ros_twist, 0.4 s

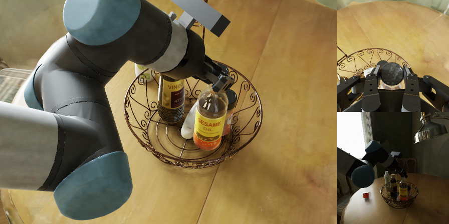R 582 19 262, 70 0 -71, 0 -100 0, 37. Camera 260 -290 675, 37 53 -76, 82 -57 0

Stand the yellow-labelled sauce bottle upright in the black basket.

twist: {linear: {x: 0.000, y: -0.001, z: -0.006}, angular: {x: 0.00, y: 0.00, z: 0.00}}
gripper: {position: 0.000}
